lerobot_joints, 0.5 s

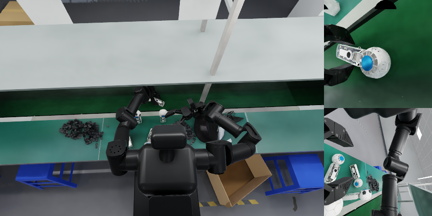R joints -28 -60 45 -117 -56 16 63, 295 -17 229, -32 92 -23, 93 27 -23, 81. L joints -62 7 -49 -35 157 -1 79, 578 46 17, -12 -43 -90, 96 -28 0, 54. Camera -144 21 1290, 46 -1 -89, -2 -100 -1
{"right_j1.pos": -28.4, "right_j2.pos": -60.2, "right_j3.pos": 44.5, "right_j4.pos": -116.9, "right_j5.pos": -56.2, "right_j6.pos": 16.1, "right_j7.pos": 62.9, "right_grip.pos": 75, "left_j1.pos": -62.2, "left_j2.pos": 6.9, "left_j3.pos": -49.4, "left_j4.pos": -34.7, "left_j5.pos": 157.2, "left_j6.pos": -0.8, "left_j7.pos": 79.3, "left_grip.pos": 50}

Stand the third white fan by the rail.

{"right_j1.pos": -28.4, "right_j2.pos": -60.2, "right_j3.pos": 44.5, "right_j4.pos": -116.9, "right_j5.pos": -56.2, "right_j6.pos": 16.1, "right_j7.pos": 62.9, "right_grip.pos": 76, "left_j1.pos": -60.0, "left_j2.pos": 12.7, "left_j3.pos": -50.0, "left_j4.pos": -50.6, "left_j5.pos": 159.4, "left_j6.pos": -9.8, "left_j7.pos": 84.1, "left_grip.pos": 10}
